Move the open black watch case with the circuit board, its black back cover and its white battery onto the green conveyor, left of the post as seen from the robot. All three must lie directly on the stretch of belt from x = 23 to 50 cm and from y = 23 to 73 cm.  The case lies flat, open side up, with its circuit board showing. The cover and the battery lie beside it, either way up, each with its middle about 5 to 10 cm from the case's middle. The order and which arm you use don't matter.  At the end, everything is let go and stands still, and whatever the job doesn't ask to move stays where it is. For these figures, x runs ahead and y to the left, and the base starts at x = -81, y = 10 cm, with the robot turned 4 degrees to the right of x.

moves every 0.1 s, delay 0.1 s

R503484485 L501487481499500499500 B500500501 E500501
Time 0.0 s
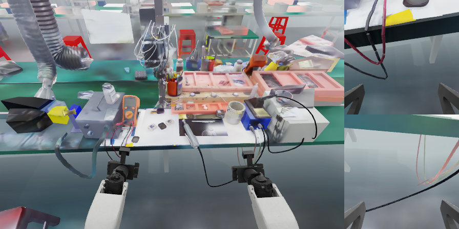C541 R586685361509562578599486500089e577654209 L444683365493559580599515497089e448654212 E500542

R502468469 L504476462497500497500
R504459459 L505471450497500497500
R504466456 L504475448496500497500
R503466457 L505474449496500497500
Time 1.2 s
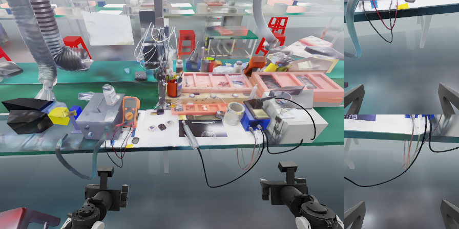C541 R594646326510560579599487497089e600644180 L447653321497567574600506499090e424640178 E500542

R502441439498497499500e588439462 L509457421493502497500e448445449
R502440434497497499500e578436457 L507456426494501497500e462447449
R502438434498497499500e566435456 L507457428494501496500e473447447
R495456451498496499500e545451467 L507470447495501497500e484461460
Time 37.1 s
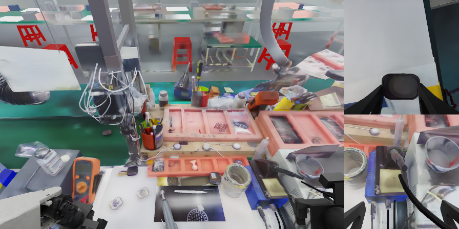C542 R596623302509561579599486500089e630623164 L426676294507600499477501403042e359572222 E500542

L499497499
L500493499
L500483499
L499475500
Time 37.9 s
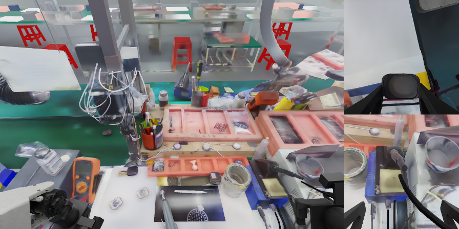C542 R596623302509561579599486500089e630623164 L426665293507600498476500403042e358566220 E500542

L499496501
hold
L500497501
L500497501
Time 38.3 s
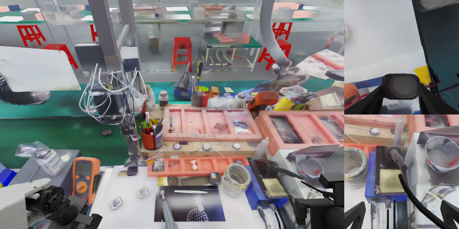C542 R596623302509561579599486500089e630623164 L426663293507600499476501403042e357563220 E500542

L500498501
hold
L500489501501492498490
L501480502503485495490
L500474505505482495490
L498473507505482496504
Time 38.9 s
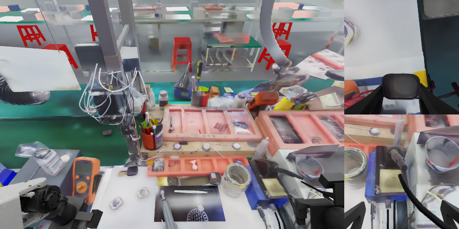C542 R596623302509561579599486500089e630623164 L427660293512599502491503400042e357560218 E500542

L502475510504482496500
L503476512504482495490
L506477516505482495490
L507479516505482495490
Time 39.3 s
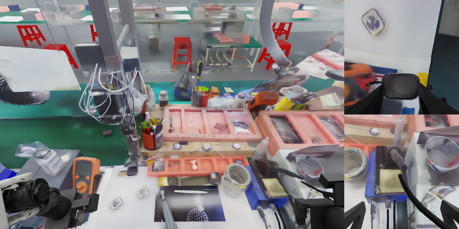C542 R596623302509561579599486500089e630623164 L428651297518598511518507402042e356553215 E500542

L506480518506482496504
L508481518505482495500
L508482519505483495490
L507482520505483495490
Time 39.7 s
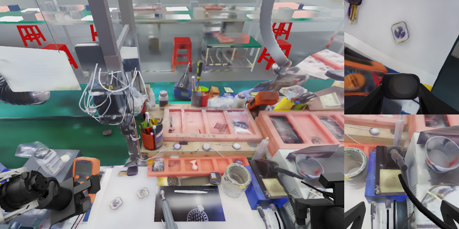C542 R596623302509561579599486500089e630623164 L431644304520595522544512411042e356552215 E500542

L504484522505482495490
L503485522505482494504
L500487523505483494500
L497489523504482494490
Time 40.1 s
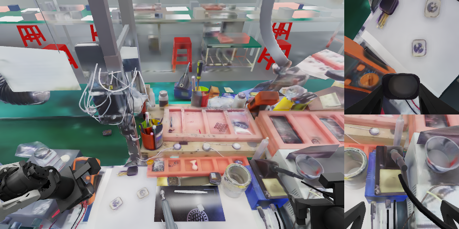C542 R596623302509561579599486500089e630623164 L432638312520592534566513426042e356552216 E500542

L494491524504482495490
L492492525505482495490
L491493525505482494504
L489495524505482494500
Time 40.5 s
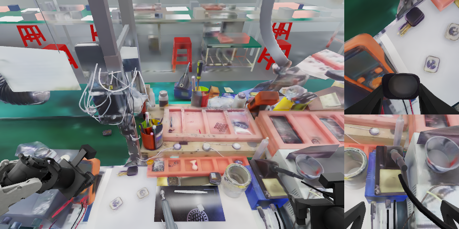C542 R596623302509561579599486500089e630623164 L430635320516589543584510447042e356554217 E500542

L488496524505482495490
L488496523505482495490
L490497523505482494490
L489497524505482494490
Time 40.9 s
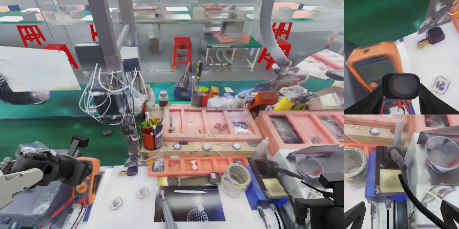C542 R596623302509561579599486500089e630623164 L425634329510585552595506471042e357557219 E500542

L489497529504484495490
L488497533504486496490
L491497538503492498490
L493498540
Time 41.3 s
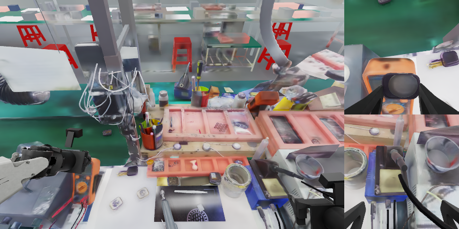C542 R596623302509561579599486500089e630623164 L421635339504582557600501491042e358562224 E500542

L493499540
L495498528
L497501527e508522514
L496505532e510527518
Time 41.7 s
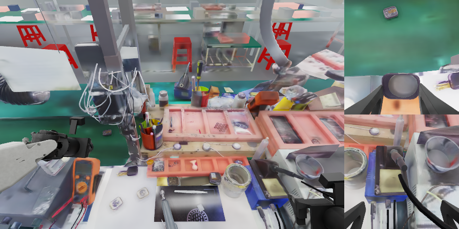C542 R596623302509561579599486500089e630623164 L418635352503581558600501493042e360571231 E500542

L494511539
L500517522
L502514521497501499490
L499514527496502500504
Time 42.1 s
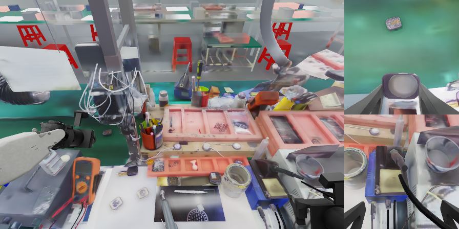C542 R596623302509561579599486500089e630623164 L417639363504582557600501492042e365580239 E500542

L492515537497501501490
L501510525498501499493
L504515521496501500493
L506521522494502500493e515506529
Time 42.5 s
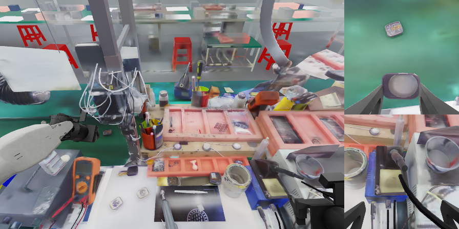C542 R596623302509561579599486500089e630623164 L415644374505585553600500490042e370586247 E500542

L503525529494501501490e518505535
L512520531490501501490e525505544
L518514533487501502490
L519505528490501501504
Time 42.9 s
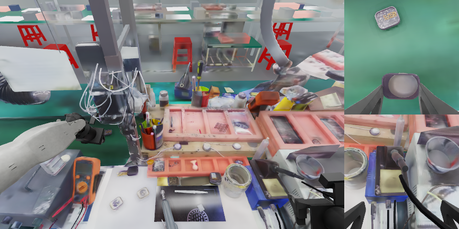C542 R596623302509561579599486500089e630623163 L416658380503592540599501489042e376589258 E500542

L517509526488502501490e522463554
L512517528484501502493e531447568
L508516528485501503493e534446567
L506519532483501504493e547436578
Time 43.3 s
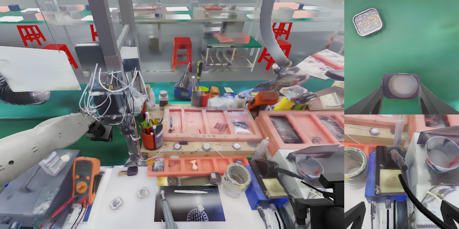C542 R596623302509561579599486500089e630623163 L422663384504595529599500487042e382584271 E500542

L506519535482501504490e557440579
L501518537486500505490e563447574
L494507536489500506490e559451562
R501496500 L492498535494500506504e553460549
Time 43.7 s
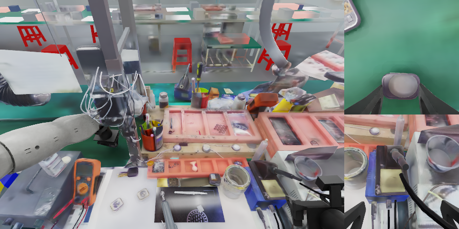C541 R594627301509561578599486499089e627621161 L423675385505599515599497485042e389578283 E500542

R500496501 L494492529495500504500e545470535
L499498521498500503490e542483525
R500502499 L502498512498501502490
R499504500e500461493 L504501501495501501490e528491508
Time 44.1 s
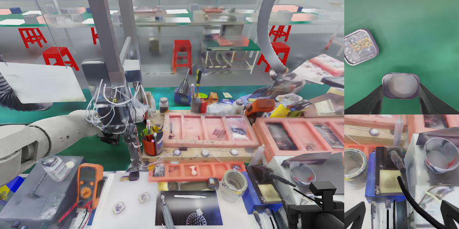C541 R595633303510562578599486499089e629619162 L423682398501599511599501485042e403578297 E500542

R499506500e499464493 L498508496495500501490e526495506
R501504499e497469493 L496509497496500501490e526498505
R501498500e495479495 L499507498497500501504e522499504
L504506499
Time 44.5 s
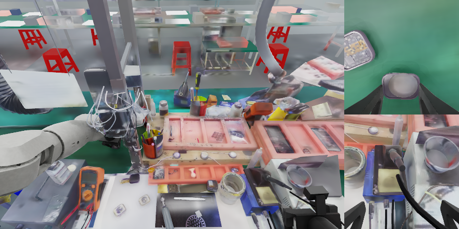C542 R595641304509562578599485500089e631619161 L421692396501600508599500486042e410585298 E500542

R499503500 L504504499499500500490
R499505500 L500505500
R500505500 L499506500
R501503500 L498506499500500501504
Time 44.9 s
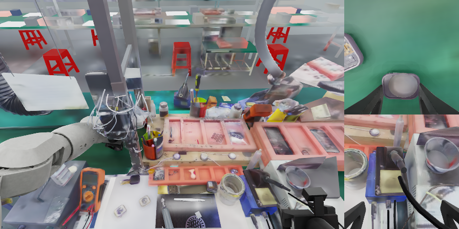C542 R595643300510561578599486499089e629619157 L424696394501600507599500485042e414588297 E500542

L499505499500500501490
L500503500500500500493
L500503499500500500528
L500503498500500500528
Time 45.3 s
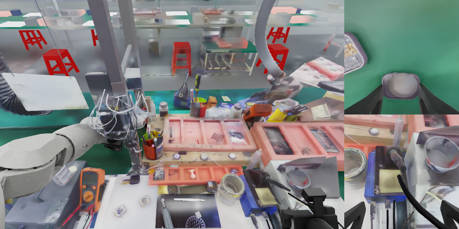C542 R595643300510561578599486499089e629619157 L423697394501600507599500485046e415589297 E500542

L499502498500500501520
L498502498
L498502498
L498502499
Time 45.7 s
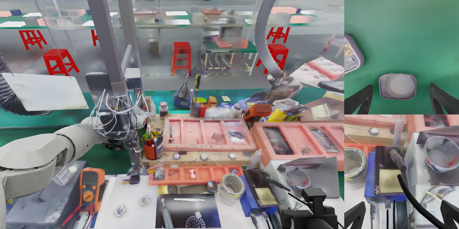C542 R595643300510561578599486499089e629619157 L424697394501600507599500486069e414589297 E500542

L498501499
L499501499
L500502498
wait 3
L499501499
L499501499
L499501499
L499479496501500500500
L499457492502500500500
L497448486509500497500
L489443490518499497500
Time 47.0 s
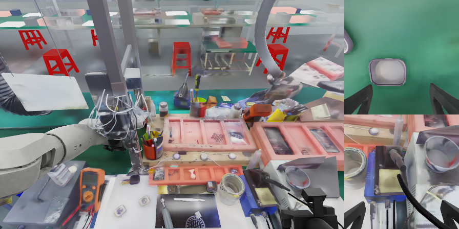C542 R593643301510561578599486498089e626618158 L424693392500600507599501483069e404585296 E500542

L483451484523498497481e426484442
L479457473525498496481e425493429
L475461464527498496491e427497419
L470460458529497496500e429497412
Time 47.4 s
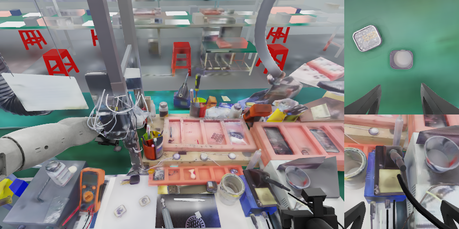C542 R593643301510561578599486498089e626618158 L421679391503596527599501484048e387578285 E500542

L471447451527496497500e430491407
L474435445526495497500e434483404
L481441455520496498500e448484421
L488439445518496498500e452479420
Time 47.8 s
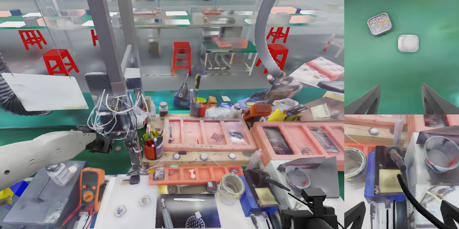C542 R593643301510561578599486498089e626618158 L416673381505590543599501486050e372578268 E500542

L494439437517496498500e456474420
L498452432512497499500e464475428
L502462433507498500500e471476436
L504472435504499500500e477478445
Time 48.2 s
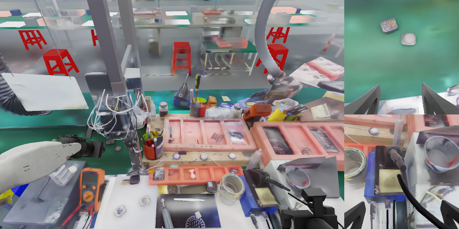C542 R593643301510561578599486498089e626618158 L414659367505583556599501490050e361573250 E500542

L503484454e486484463
L503492465
L505495470
L512494465
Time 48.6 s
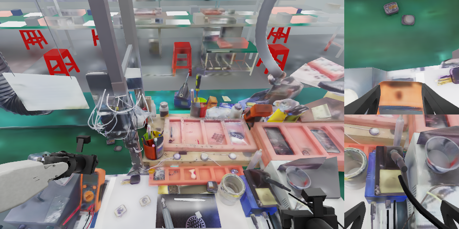C542 R595643300510561578599486499089e629619157 L417655346504581558600502492050e358568233 E500542

L508495476
L506498476499502500500
L510497473500505500500
L516496467500507500500
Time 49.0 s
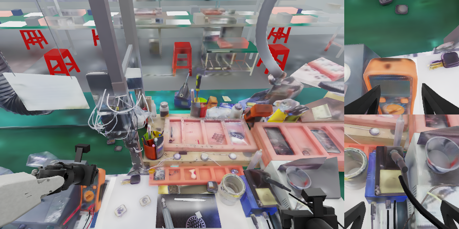C542 R595643300510561578599486499089e629619157 L421655336505581558599501489050e357565227 E500542

L510498476499504500500
L511500478499505500500
L517499476500507500500
L524499470500509500500
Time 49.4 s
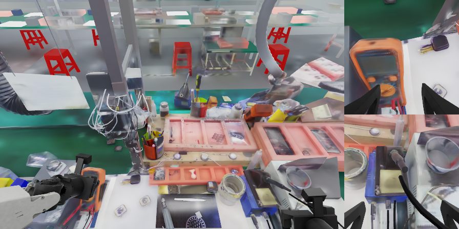C542 R595643300510561578599486499089e629619157 L425655325509582557598502481050e355563222 E500542

L517500478499506500500
L519501484499506500500
L526501486499507500500
L533501484500509500500
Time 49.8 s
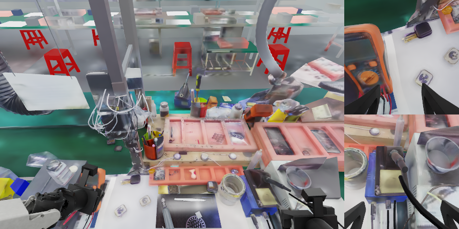C542 R595643300510561578599486499089e629619157 L432656316514582555596502473050e355562220 E500542

L527500488499506499500
L527502493499506500500
L533502497499508500500
L540503498500509500500
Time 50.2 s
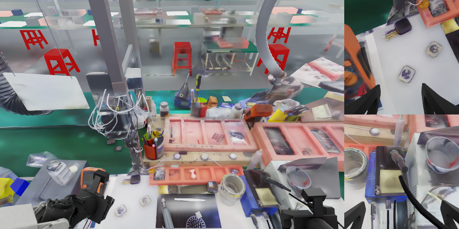C542 R595643300510561578599486499089e629619157 L443658311519583553593502464050e356565223 E500542

L530502499500506500500
L530502498499507500500e507519514
L533503500499508500500e508522516
L541506498499510500500e512527522
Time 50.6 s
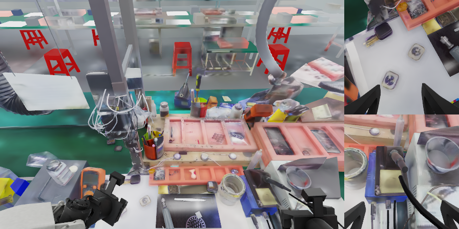C542 R595643300510561578599486499089e629619157 L454659311523583551590502456050e358572230 E500542

L536507494498507499500
L531505496498506500500
L531502502499507501500
L538502503500509501500
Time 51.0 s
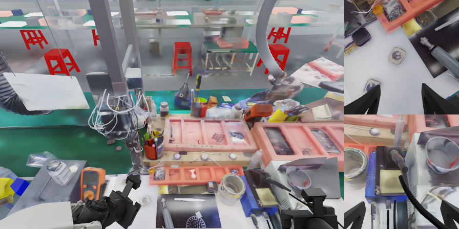C542 R595643300510561578599486499089e629619157 L467662309527584546585502447050e362579236 E500542

L531500503500507499500
L529499503500507499500
L530502503500507501500
L537503504500508501500
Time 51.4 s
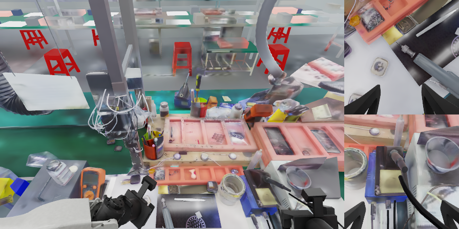C542 R595643300510561578599486499089e629619157 L478664309532585543579501439050e367586244 E500542

L532499502500507499500
L530499502500507500500
L531501503500507501500
L537503504500509501500
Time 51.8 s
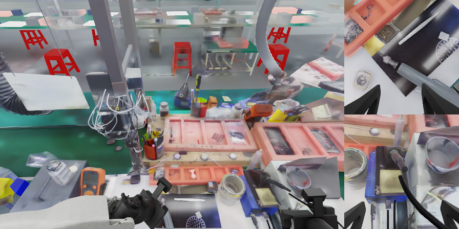C542 R595643300510561578599486499089e629619157 L490666308535585539573501432050e373593251 E500542

L531499503500507499500
L529498503500507500500
L531501503500507501500
L537503504500508501500
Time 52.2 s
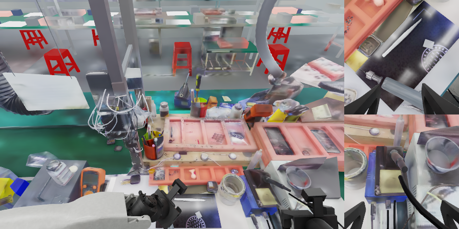C542 R595643300510561578599486499089e629619157 L501668308538586535566501425050e380598259 E500542

L532498502500507499500
L530500502500507499500
L530503503500507501500
L535507504500508502500
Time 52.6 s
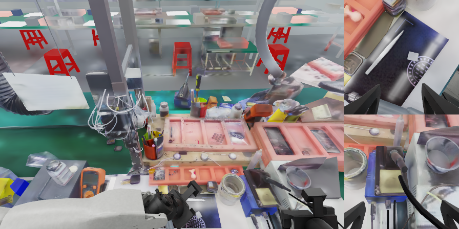C542 R595643300510561578599486499089e629619157 L513670308541586530559500419050e388603266 E500542

L531500501500507499500
L524508502500507499500
L516517503500507501500e515500514
L513522505500506502500
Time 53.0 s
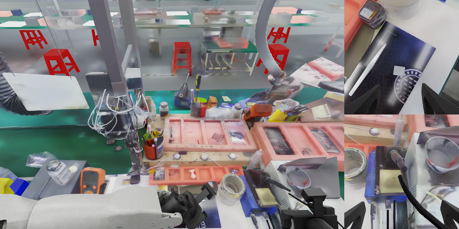C542 R595643300510561578599486499089e629619157 L524675307543586525550500414050e396607272 E500542

L516513504500506500500
L511504505501504499500
L505503506
L501506505
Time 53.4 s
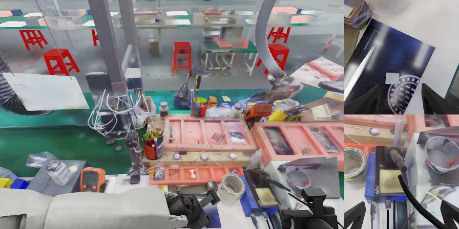C542 R595643300510561578599486499089e629619157 L528681306545587522544500410050e401608275 E500542

L499508504e502507495
L500507503e502508494
L500507499
L500506500
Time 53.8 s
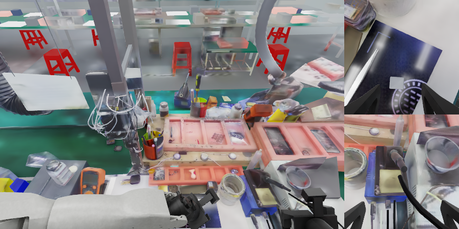C542 R595643300510561578599486499089e629619157 L528685308545586523545500411050e402610274 E500542

L501505502
L501504503
L501501502
Le501503497
